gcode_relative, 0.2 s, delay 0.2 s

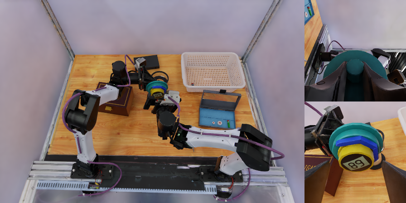R 282 -6 258, 100 9 1, 9 -96 -28, 84. L 358 -2 242, 4 -100 0, 2 0 100, 24. Camera -167 0 976, 50 3 -86, 2 -100 -2

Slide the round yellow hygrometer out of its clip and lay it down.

T1 G91 G1 X-0.3 Y0.4 Z-0.2 A-0.2 B-0.2 C0.0 S84.8
T2 G91 G1 X0.0 Y0.0 Z0.0 A0.0 B0.0 C0.0 S0.0
